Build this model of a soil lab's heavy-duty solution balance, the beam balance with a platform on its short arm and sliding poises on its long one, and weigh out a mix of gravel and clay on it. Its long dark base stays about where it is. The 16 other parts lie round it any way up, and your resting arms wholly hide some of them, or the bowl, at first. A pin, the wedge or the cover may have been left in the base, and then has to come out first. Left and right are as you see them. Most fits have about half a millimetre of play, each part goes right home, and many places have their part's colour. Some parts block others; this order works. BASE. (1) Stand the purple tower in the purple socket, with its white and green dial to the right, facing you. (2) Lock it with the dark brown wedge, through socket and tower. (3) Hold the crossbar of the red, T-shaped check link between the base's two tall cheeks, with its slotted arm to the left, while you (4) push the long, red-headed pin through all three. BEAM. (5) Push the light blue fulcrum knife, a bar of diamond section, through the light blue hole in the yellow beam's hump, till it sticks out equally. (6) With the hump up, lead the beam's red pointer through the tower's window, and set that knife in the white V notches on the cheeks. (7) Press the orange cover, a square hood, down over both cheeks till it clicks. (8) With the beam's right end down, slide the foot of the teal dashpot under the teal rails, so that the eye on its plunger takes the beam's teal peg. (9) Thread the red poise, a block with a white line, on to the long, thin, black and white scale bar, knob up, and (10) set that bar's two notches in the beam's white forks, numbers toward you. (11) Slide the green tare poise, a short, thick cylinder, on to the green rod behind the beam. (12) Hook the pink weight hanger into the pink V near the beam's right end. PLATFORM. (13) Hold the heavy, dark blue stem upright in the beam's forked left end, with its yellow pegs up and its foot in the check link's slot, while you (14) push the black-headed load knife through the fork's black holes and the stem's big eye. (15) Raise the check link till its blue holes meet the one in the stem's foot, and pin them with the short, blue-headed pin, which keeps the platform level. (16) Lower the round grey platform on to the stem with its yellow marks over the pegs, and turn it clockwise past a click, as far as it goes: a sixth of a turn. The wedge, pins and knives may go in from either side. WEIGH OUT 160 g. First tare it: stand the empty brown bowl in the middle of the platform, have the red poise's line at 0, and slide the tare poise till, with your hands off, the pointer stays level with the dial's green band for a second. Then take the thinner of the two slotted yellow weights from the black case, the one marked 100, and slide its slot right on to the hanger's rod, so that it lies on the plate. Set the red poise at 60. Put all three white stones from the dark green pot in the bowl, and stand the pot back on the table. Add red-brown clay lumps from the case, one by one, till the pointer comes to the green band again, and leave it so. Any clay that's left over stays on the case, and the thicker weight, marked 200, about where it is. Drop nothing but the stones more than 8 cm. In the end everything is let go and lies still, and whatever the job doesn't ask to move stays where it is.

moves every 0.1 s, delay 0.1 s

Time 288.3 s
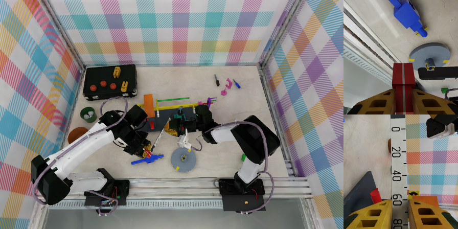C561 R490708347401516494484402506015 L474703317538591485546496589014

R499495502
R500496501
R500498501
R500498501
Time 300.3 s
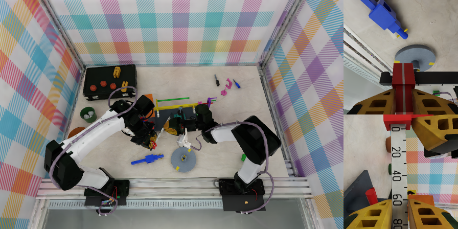C561 R490707348401515495485401506015 L479703327535592485545497589014

L506498510
L505498508
L504499507
L504498506
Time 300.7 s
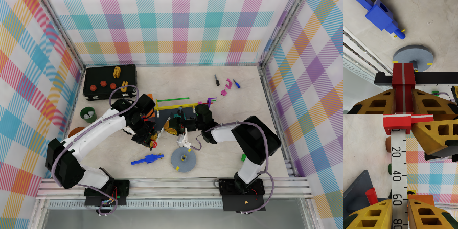C561 R490707348401515495485401506015 L480703328535592485545497589014

L504498506
L504499506
L504499505
L503498503
R499499498 L503499502
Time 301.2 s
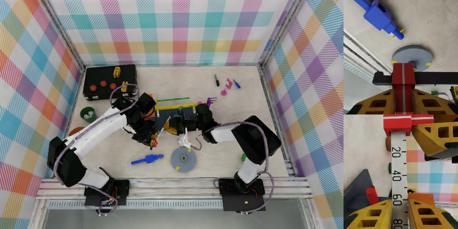C561 R490707348401515496485401506015 L480703329535592484545498589014

R499499498 L503499502
R499499498 L503499502
R499499498 L502499502
L502499502
R499499499 L502499502
L502499502
L501499501
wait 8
L502499502
L502499502
L502499503
L503500504
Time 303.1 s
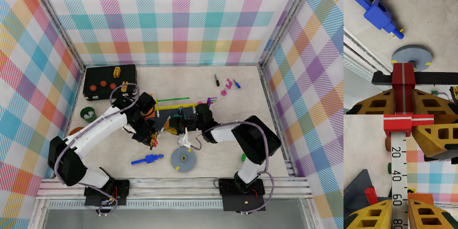C561 R489706348401515494485401505015 L481702330536592485545497589014

R501502501 L501502501
R502503503 L498503498
R502503503 L497503496
R501503503 L497503496
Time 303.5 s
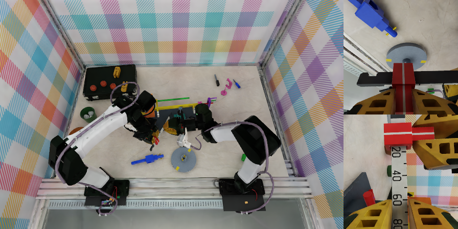C561 R489706347401514493485401505015 L482702332537592486545496589014

R501503503 L497504495
R501503503 L497503495
R501503502 L497503495
R501503502 L497503496
R501502502 L497503496
R501502502 L497503496
R501502502 L497503496
R501502502 L497502496
R501502502 L497502496
R501501502 L497502496
R501501502 L498501496
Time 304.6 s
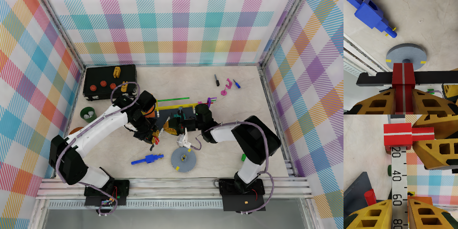C561 R489706347401515494485401505015 L482702332537592486545496589014

L498501496
L499501497
L499501497
hold
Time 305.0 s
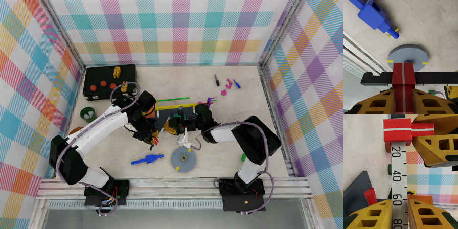C561 R489706348401515495485401505015 L481702331536592485545497589014

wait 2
L500500498
L499500497
L499500496
L499500497
L498499498
L498499498
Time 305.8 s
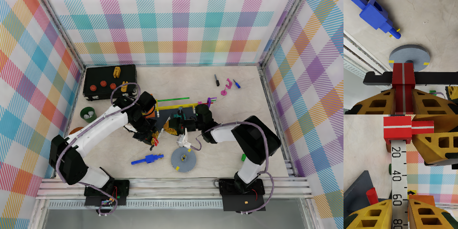C561 R490707348401515495484401506015 L481703331536592484545498589014

R499498499 L498499498
R499498499 L498499498
L498499498
L499499499
hold
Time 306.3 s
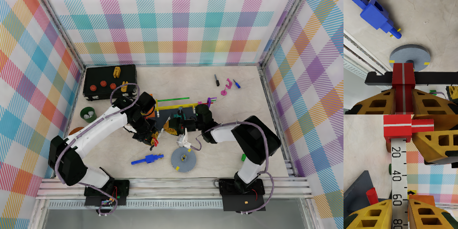C561 R490707348401515495484401506015 L481703330536592484545498589014

hold
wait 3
L500499500501500499516
L500499500501500500516
L501499500501500499509
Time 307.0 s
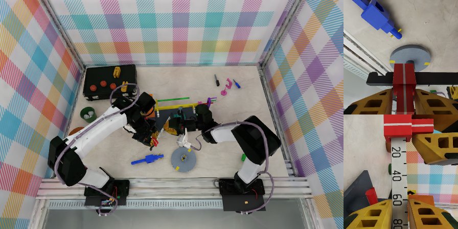C561 R489707348401515495485401506015 L480703330536592485545498589025

L502499501
L502499501
L502499501
L499492503
L497486504
L491472506
L487459509
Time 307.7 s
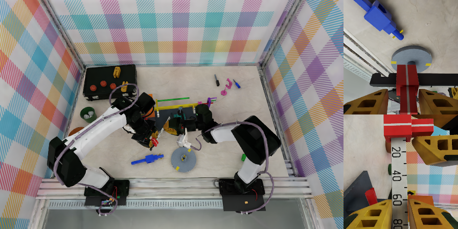C561 R489707348401515495485401505015 L479702330535592484545498589029

L488466508
L491482502
L495496496497502501500
L497497498
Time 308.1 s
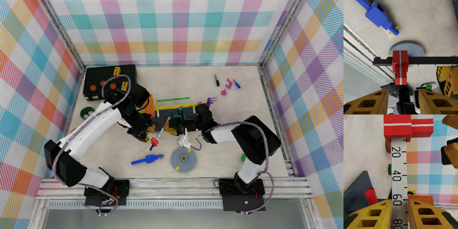C561 R489707348401515495485401505015 L477693332536592487544496590029

L499496501
L500496502
L501496503
L501498503
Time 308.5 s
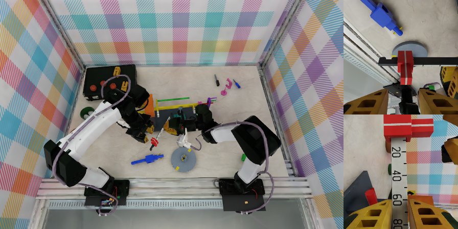C561 R489707348401515495485401505015 L476692331536592486544496590029

L502500502
L502501501
L502501501
hold
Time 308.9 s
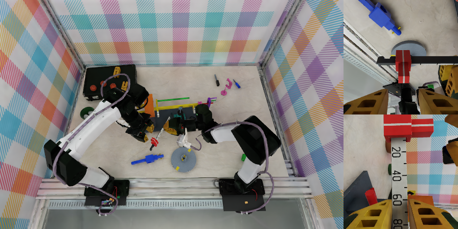C561 R489707348401515495485401505015 L476692332536592486545497589029

hold
hold
hold
R511494509501505501490 L493499503504504501500
R522488517501509502490 L486498505509507501500
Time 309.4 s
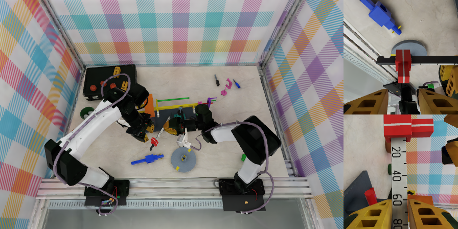C561 R489706348401515495485401505015 L476692332536592485545497589029

R530482521501513502490 L478497508514512502500
R534484521500514502490 L471496509518515503500
R533491517498514501490 L466496508521518504500
R532498517495515500490 L463498507522519505500
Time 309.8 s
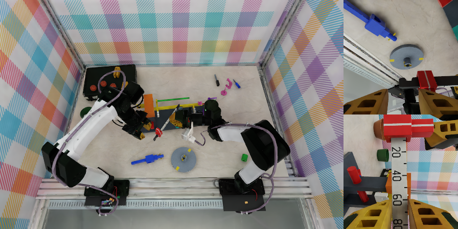C561 R497697355401509506491400501015 L472691335537593492553487584029

R530500519495518501490 L463501506522520507500
R529500521495521501490 L464502508521520507500
R522503520496525502490 L465502509522520507500
R516505520497528502490 L465502511523520507500
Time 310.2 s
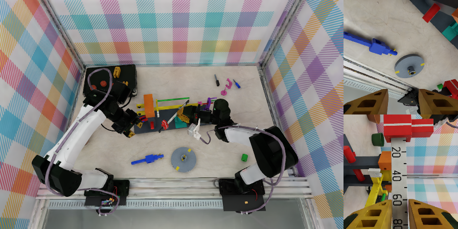C561 R505693360402507520493400504015 L462689337535594504566473570029

R510508519498530503490 L467501512524521507500
R506507519499531503490 L468499514524521506500
R504506518501532504490 L470498516525521506500
R507503520502533504490 L470499517526521506500
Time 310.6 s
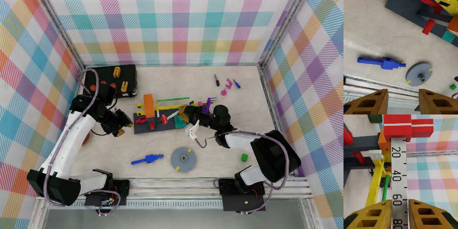C561 R506696363409508542495401509015 L452688339533593514577465553029

R510502521502534505490 L471498517526522506500
R512503522502535505490 L473497518526523505500
R513511520502532504490 L476495518526524504500
R514520518501529503490 L478495518527525504500
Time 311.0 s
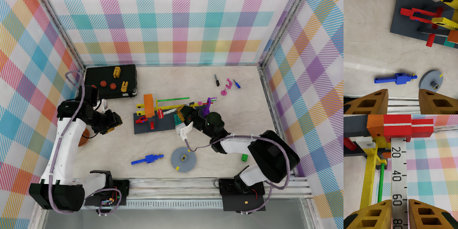C561 R504695367422505562500400508015 L441688342532591526585460534029

R516525515501522503490 L479494517527525503500
R515522511502516503490 L479493517528525503500
R515512508503512503490 L479493518528525504500
R516505508503512502490 L480493517528526504500
